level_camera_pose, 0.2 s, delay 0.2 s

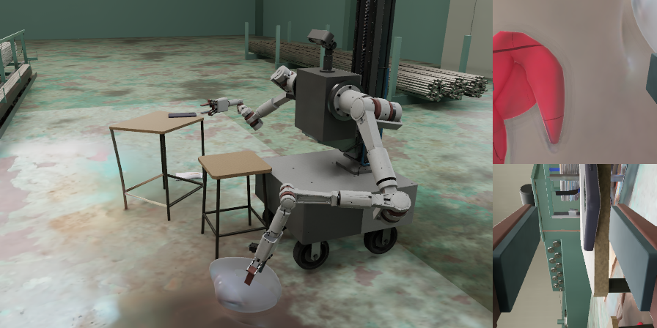R -267 596 2613, -71 1 -71, 1 100 1, 39. L 22 858 1237, -33 94 13, 46 4 89, 78. Camera 1142, 0 34 94, 100 0 0
R433649903429501429501600501039 L506715559467594513546504589078

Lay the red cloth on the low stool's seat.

R433649903429501429500600501040 L509708538468594491559528575078
